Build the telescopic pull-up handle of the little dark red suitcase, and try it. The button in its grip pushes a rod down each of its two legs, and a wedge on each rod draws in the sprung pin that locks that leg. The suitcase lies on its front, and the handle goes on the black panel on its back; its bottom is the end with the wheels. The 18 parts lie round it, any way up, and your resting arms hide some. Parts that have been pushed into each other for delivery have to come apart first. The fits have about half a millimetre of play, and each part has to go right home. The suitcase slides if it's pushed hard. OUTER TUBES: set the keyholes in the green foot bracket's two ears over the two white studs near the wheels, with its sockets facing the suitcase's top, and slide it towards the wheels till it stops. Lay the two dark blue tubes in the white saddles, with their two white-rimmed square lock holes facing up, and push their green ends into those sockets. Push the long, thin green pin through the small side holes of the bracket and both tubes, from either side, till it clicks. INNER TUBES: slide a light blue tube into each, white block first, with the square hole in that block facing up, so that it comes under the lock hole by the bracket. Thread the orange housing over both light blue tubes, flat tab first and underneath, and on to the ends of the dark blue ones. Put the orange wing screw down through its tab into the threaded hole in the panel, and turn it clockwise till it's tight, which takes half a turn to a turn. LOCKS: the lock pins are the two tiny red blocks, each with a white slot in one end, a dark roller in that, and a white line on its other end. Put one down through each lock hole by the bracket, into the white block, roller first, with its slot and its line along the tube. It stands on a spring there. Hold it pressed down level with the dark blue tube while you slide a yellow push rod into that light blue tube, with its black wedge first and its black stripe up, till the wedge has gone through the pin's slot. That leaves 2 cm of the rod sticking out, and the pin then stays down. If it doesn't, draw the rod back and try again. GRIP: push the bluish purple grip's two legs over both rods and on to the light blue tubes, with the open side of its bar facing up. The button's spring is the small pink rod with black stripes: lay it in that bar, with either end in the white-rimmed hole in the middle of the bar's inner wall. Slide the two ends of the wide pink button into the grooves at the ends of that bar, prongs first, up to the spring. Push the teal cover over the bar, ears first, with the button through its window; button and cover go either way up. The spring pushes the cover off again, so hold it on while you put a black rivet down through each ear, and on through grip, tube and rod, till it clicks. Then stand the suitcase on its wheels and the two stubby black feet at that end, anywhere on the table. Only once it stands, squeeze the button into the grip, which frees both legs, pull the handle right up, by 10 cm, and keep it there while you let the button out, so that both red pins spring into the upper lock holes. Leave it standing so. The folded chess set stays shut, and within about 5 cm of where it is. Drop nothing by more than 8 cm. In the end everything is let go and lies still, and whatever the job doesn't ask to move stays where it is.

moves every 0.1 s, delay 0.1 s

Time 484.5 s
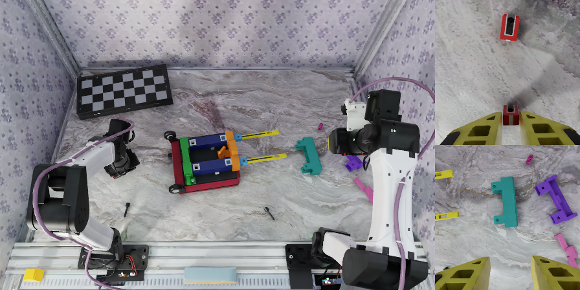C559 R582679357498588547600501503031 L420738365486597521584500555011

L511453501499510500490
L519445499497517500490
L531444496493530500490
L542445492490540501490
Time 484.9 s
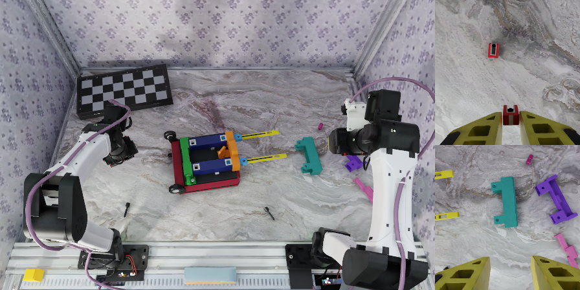C559 R582679357498588547600501503031 L424719371489596527589498545011

L548449490489547501490
L549455490488550502490
L549468490488551503490
L549478490487552504490
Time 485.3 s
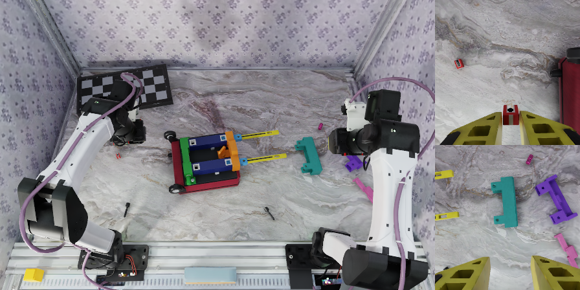C559 R582679357498588547600501503031 L438701374499596529600499506011

L549487491489553503490
L549491494491553502490
L549499495493553502490
L550505497494554501490
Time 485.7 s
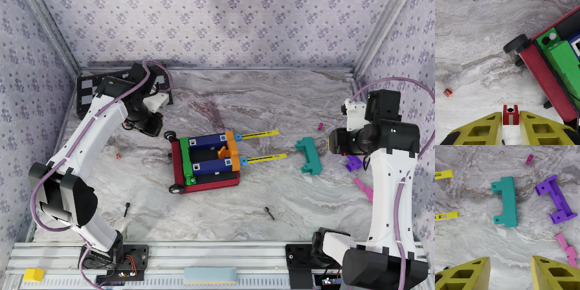C559 R582679357498588547600501503031 L455692376511597522587502451011

L551513498496553500490
L551518500497553499490
L546522499498548499490
L543524500499544498490
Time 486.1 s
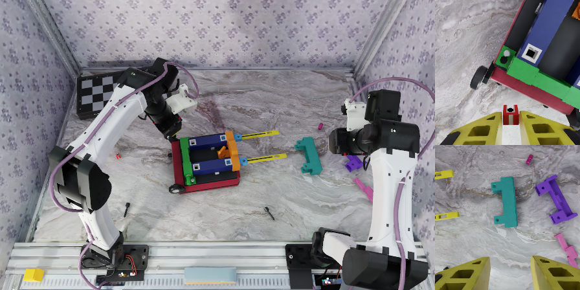C559 R582679357498588547600501503031 L467695378518597515558501418011

L535525500499536497490
L531524501500530496490
L524524502500521496490
L519523502500514497490
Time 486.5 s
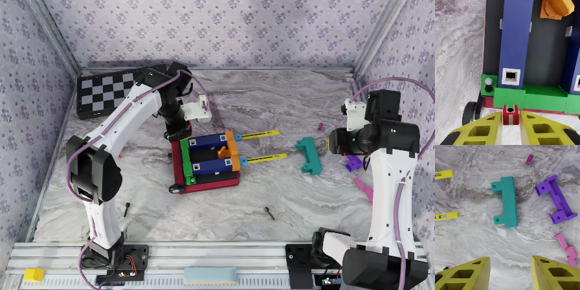C559 R582679357498588547600501503031 L475701378522597506528500404011

L514526500499509497490
L511531497497506498490
L509528496496504499490
L509520497497503499490
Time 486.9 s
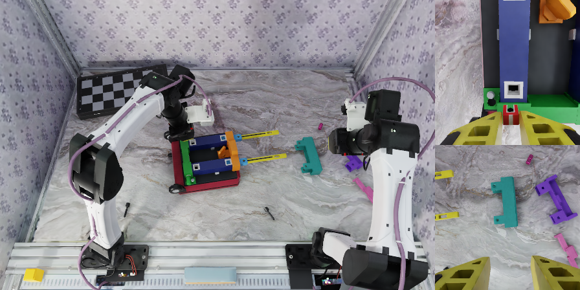C559 R582679357498588547600501503031 L477704379524597507521502402011

L509516497498503499490
L509516495497503499490
L508516494496503499490
L507515494496502499490
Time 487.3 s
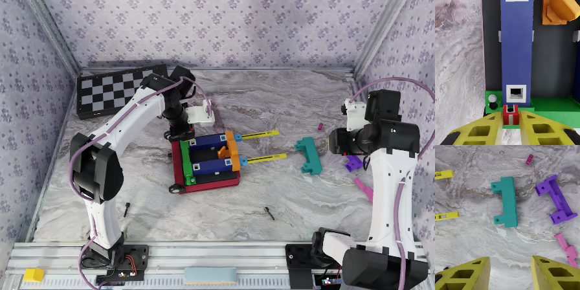C559 R582679357498588547600501503031 L478705380524597507520502402011

L506513495496502499490
L504510497
L503505499
hold
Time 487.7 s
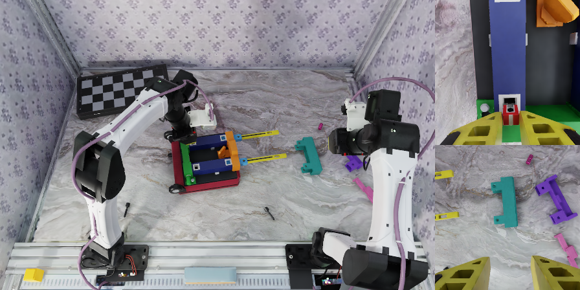C559 R582679357498588547600501503031 L479709378525597504518499402011

hold
hold
hold
hold
R506502510498492500469 L498502500501500501490
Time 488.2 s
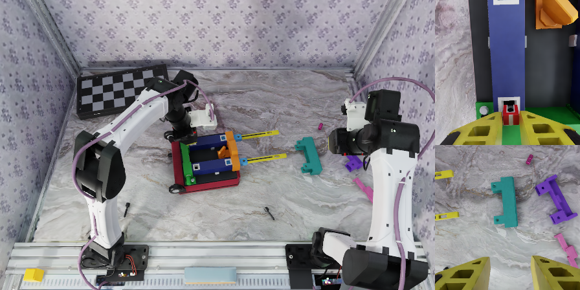C559 R582679357498588547600501503031 L479709378526597504518499402011

R511505520497485500469 L498504500
R512515534495471501488 L498503500
R507525541494459503500 L499500502
R495533543495450504500 L499498502
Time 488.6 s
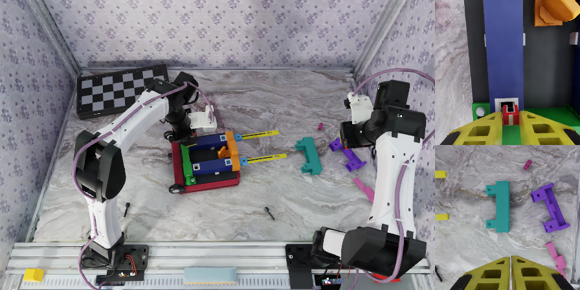C559 R588682366491591541598500521000 L479710378525597503518498402011

R487534542498445504500 L499498502
R476536536500443505500 L498498501
R471538532502444506500 L498498501
R461541526502444508500 L498498501
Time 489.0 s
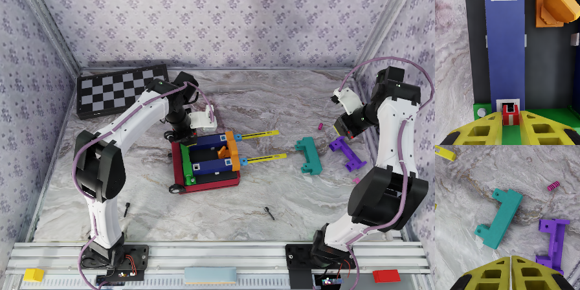C559 R587694380472592527575503566000 L479711378525597503518498402011

R455543523503444509500 L498498501
R450544520504445511500 L499498501
R448544518505447512500 L498498501
R448540513505452513500 L498498501
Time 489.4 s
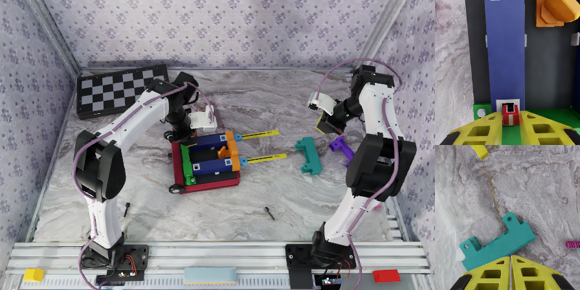C559 R577707388459591511536505593000 L479711378525597503518499402011

R450535510504457514500 L499497501
R456528505503466513500 L499497501
R461523501501473512500 L499497500
R467517494498483510500 L500497500
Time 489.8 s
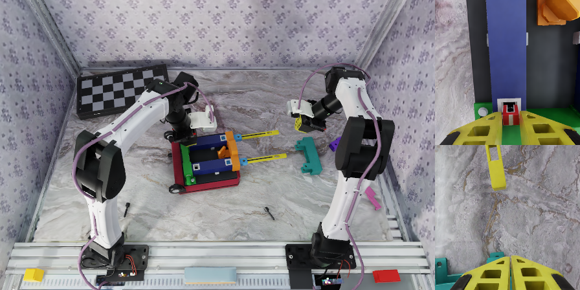C559 R564718394451587498495499600000 L479711378525597504518499402011

R470513492497490509500 L500497500
R472512490495495508500 L500498500
R473513488494498507500 L500497500
R479513485492499506500 L500497500
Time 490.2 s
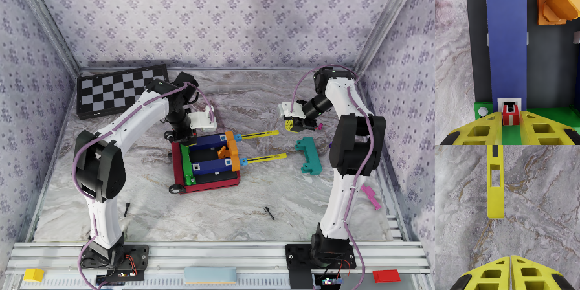C559 R557720395449586496483494598000 L479711378525597504518499402011

R484511485491500506500 L500498500
R489507486492501506500 L500498500
R491507486491502505500 L500498500
R491507485491502505500 L500498500
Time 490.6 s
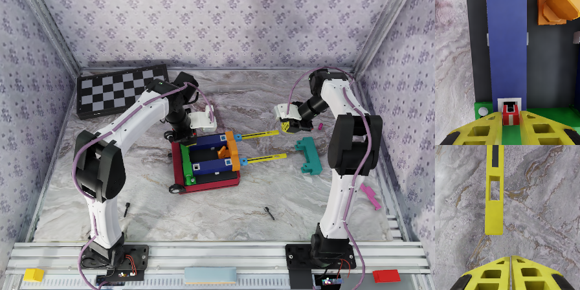C559 R555721395449586496481493598000 L479711378525597504518499402011

R491506485491502505500
R492505486491501505500
R494503490493501503500
R495503492494500502500
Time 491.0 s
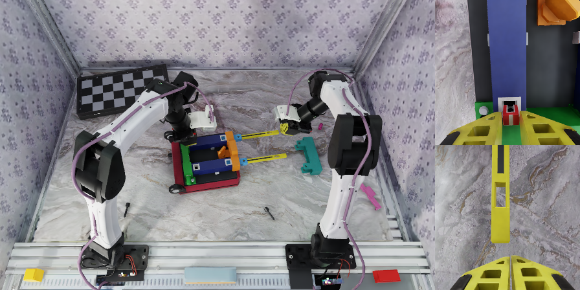C559 R553722393445584493482496598000 L479710378525597504518500402011

R497504493495500501500
R499504495496500500500
R501503497
R501501498
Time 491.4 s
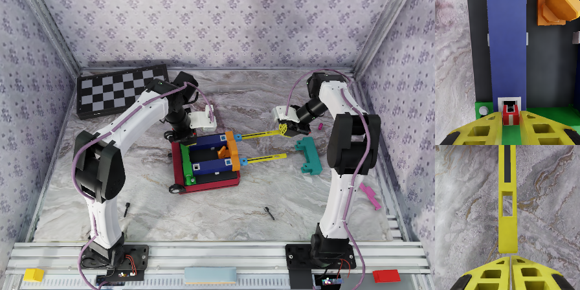C559 R552723392445583490483500598000 L479710378525597504518500402011

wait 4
L500502500
L500504501
L500506501
L500508501
L500510501
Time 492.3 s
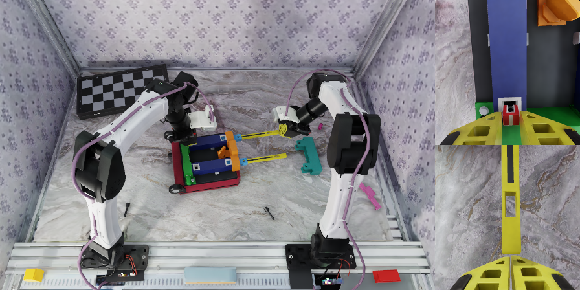C559 R552723391445583490483501598000 L479710378525597504518500402011

L500511500
L500509501
L501507501
L501505501
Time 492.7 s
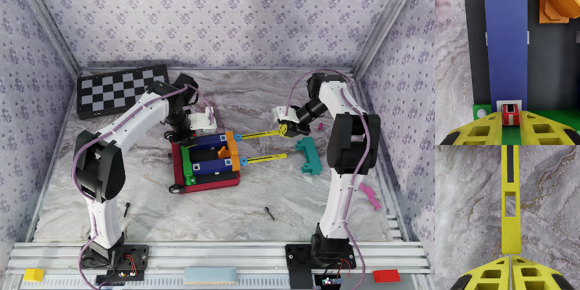C559 R552723391445583490483501598000 L479712378525597504518500402011

L500505501
L500505500
L500505500
L500504500
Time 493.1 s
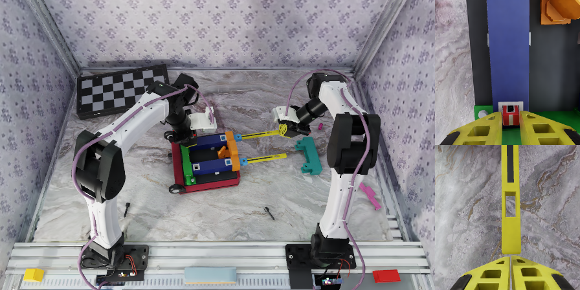C559 R552723391445583490483501598000 L479712379525597505518500402011

L500504500
L500504500
L500503500
L500503500
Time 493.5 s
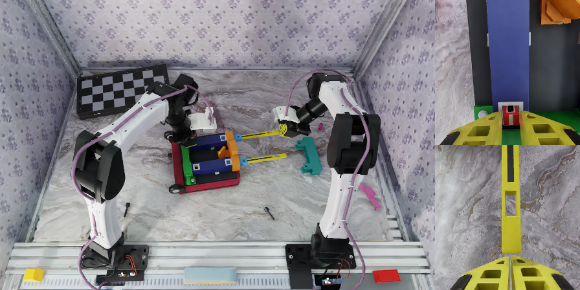C559 R552723391445583490483501598000 L479712379525597505518500402011

L500503500
L500503500
L500503500
L500503500
L500503500
L500503500
L500505500
L500508500
L500508500
L500507500
L500507500
L500507500
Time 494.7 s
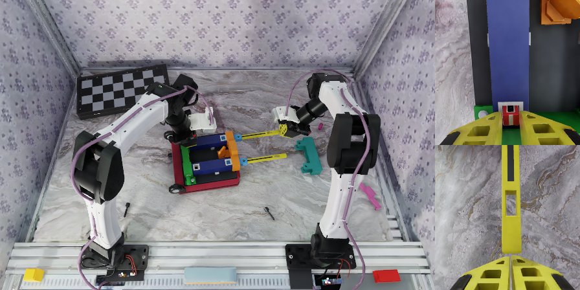C559 R552723391445583490483501598000 L479712378526597506518501402011

L500507500
L500507500
L500507500
L500507500
L500507500
L500508500
L500507500
L500507500
L500507500
L499504500
L498500500
L497501500
L498503500
L498505499
L498507499
L498509499
L499511499
L499511500
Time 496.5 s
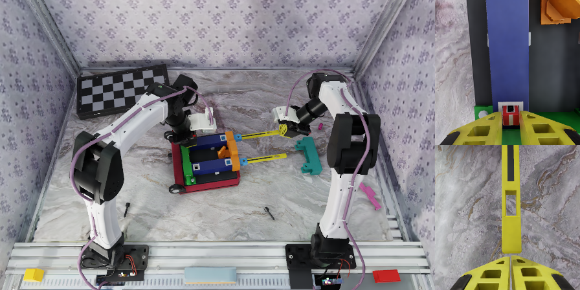C559 R552723391445583490483501598000 L479712378526596506518501402011

L499511500
L499506501
L499505500
L499505500
L500505500
L500505500
L500505500
L500505500
L499505500
L500505500
L500505501
L500505500
L499503500
L499501500500500500490
L499501500500500500514
L499502500500500500514
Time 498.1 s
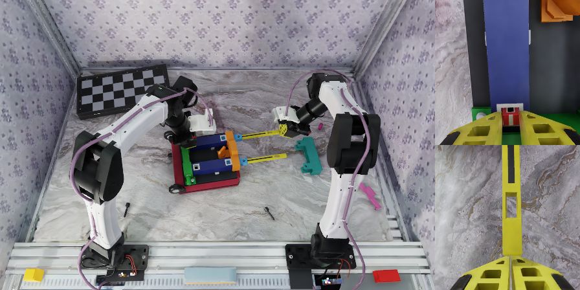C559 R552723391445583490483501598000 L479714378526596506517501402011

L500502500500500500512
L500502497
L499502495
L499502496
L499495496498500501476
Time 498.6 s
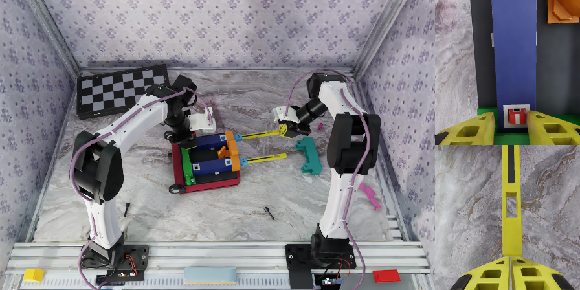C559 R552723391445583490483501598000 L479714380527596507518502402023

L499489497498500501476
L501488499499499502490
L504488500500499503490
L503488500501499503490
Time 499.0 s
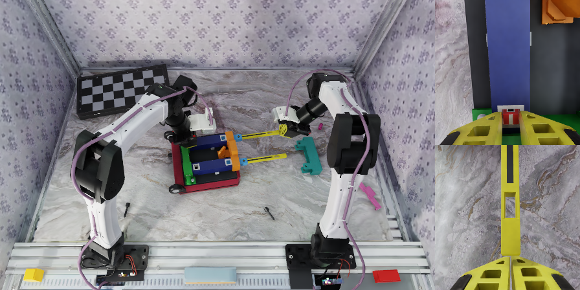C559 R552723391445583490483501598000 L479714379526596504517499402011

L503488500
L502488501
L502488501
L502488501
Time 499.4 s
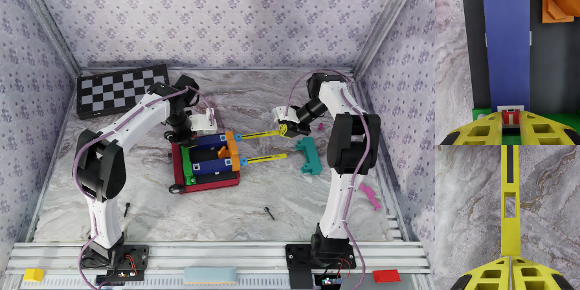C559 R552723391445583490483501598000 L479714379524597504517500401011

L502489501
L502490501
L501491501
L501493501
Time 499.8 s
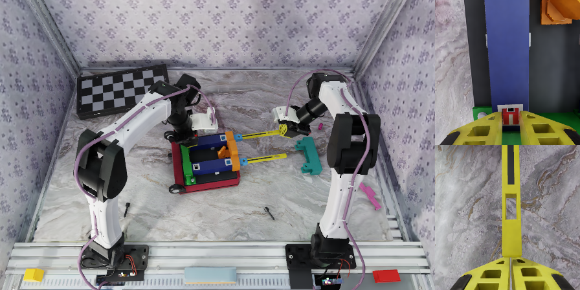C559 R552723391445583490483501598000 L479713378523597504518500402011

L501494501
L501495501
L501495501
L501496501
L501496501
L501496501
L501496501
L501496501
L501496501
L501496501
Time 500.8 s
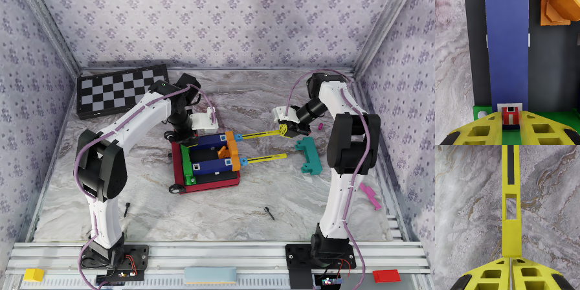C559 R552723391445583490483501598000 L479712378523597504518500402011

L501497501
hold
hold
hold
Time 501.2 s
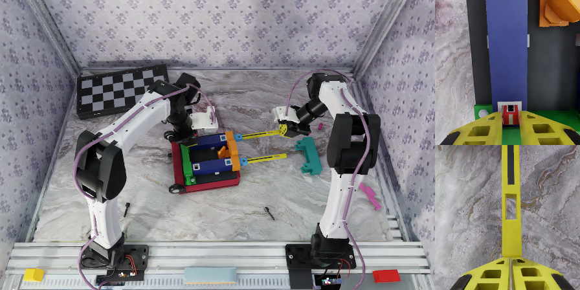C559 R552723391445583490483501598000 L480711378523597505518501402011

L499500502
L497500502
L497502502
L497504501
L498506500
L498508500
L497510500
L497512500
L497512499
L497512499
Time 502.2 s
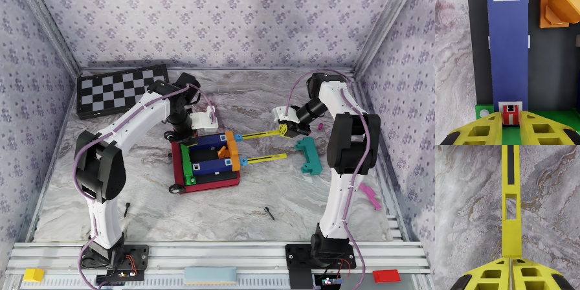C559 R552723391445583490483501598000 L480711379524597506518501402011

L497512499
L497512499
L498512499
L499510500
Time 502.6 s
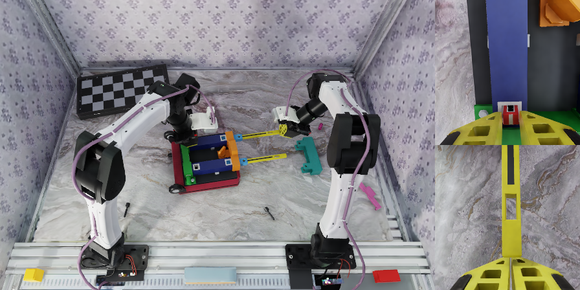C559 R552723391445583490483501598000 L479712378524597506518501402011

L499506500
L499505499
L499505499
L499504499
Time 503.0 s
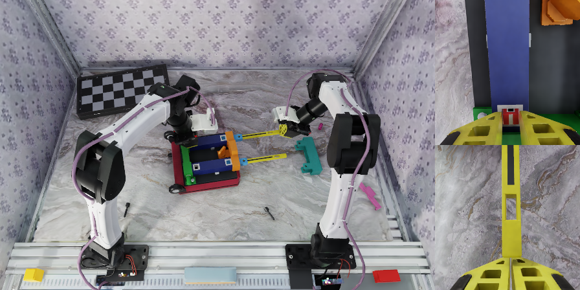C559 R552723391445583490483501598000 L479713378524597506518502402011

L499503499
L499502499
L499502499
L499502499
L499502499
L499502499
L499502499
L499502500
L499502500
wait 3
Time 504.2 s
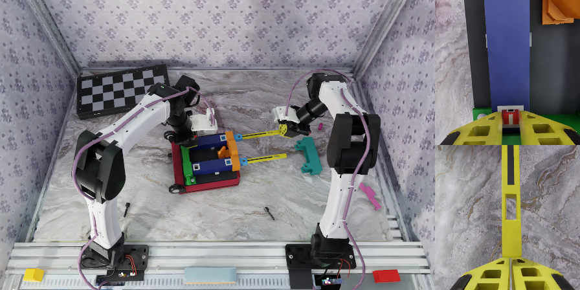C559 R552723391445583490483501598000 L479714378524597505518501402011

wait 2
L500500501500499500514
L500500501500499500514
L500500501500499500511
hold
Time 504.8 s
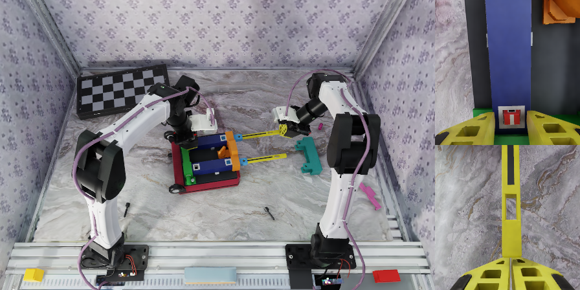C559 R552723391445583490483501598000 L479714379524597505518501402023

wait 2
L502493499
L503487498500500500500
L503487498
L502488497
L501492496
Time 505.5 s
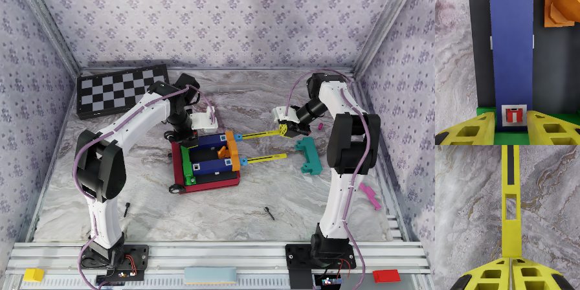C559 R552723391445583490483501598000 L480712379524597506518501402023

L501494496
L501493497
L501493497
L501494498
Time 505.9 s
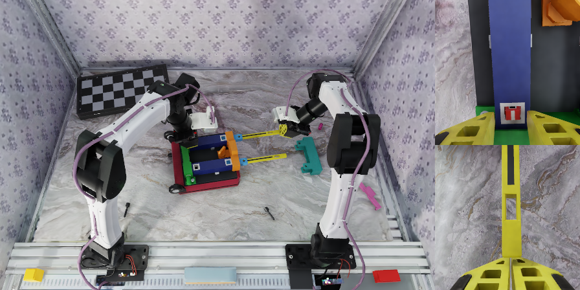C559 R552723391445583490483501598000 L479712379524597505518501402023

L500496498
L501497498
L501497499
L501497499
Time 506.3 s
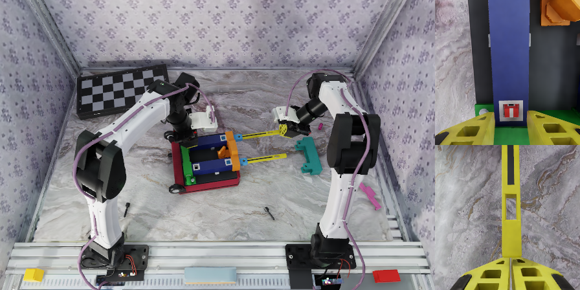C559 R552723391445583490483501598000 L480711378524597505519500402023

L501497500
L500497500
L500497501
L500497501
L500497501
L500498500
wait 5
L499499500500501500477
L499499500500500500477
L499500500500500501492
hold
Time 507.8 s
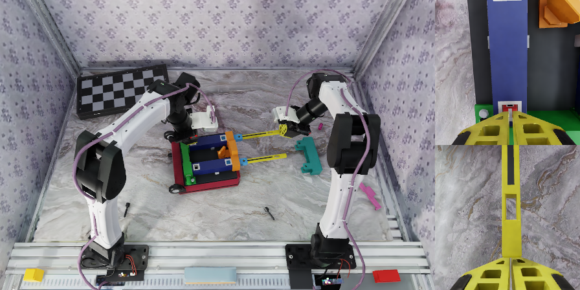C559 R552723391445583490483501598000 L480711378524597505518500402000

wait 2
L500502501
L500504501
L501507501
L501509501
L501511501
L500514501
L498517499498500501500
L497519498497500502500
L498516500
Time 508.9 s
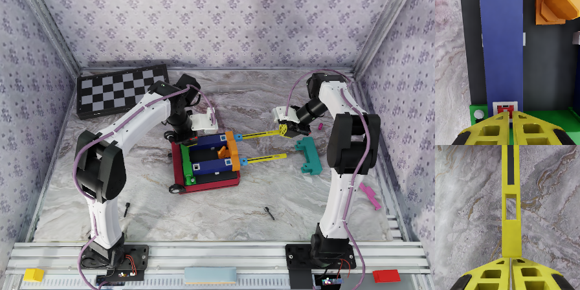C559 R552723391445583490483501598000 L479712377523597504518499402000

L499515500
L499515500
L499515500
L498515500
L498515500
L499514501
L499511501
